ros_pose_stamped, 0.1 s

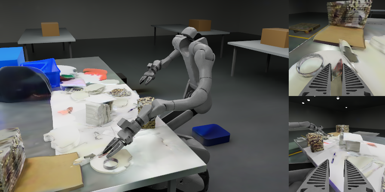R 232 -355 147, 68 68 -28, 71 -71 -1, 46. L 735 451 30, 82 21 -54, 26 -97 1, 33. Camera 965 1685 821, -32 -88 -34, -94 34 0
right_pose: {position: {x: 0.2323, y: -0.3549, z: 0.1470}, orientation: {x: -0.740, y: -0.306, z: -0.552, w: 0.232}}
right_gripper: {position: 0.0463}
left_pose: {position: {x: 0.7349, y: 0.4509, z: 0.0298}, orientation: {x: -0.868, y: -0.115, z: -0.478, w: 0.060}}
left_gripper: {position: 0.0333}

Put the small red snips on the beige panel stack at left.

right_gripper: {position: 0.0458}
left_pose: {position: {x: 0.7354, y: 0.4495, z: 0.0289}, orientation: {x: -0.869, y: -0.114, z: -0.478, w: 0.059}}
left_gripper: {position: 0.0310}
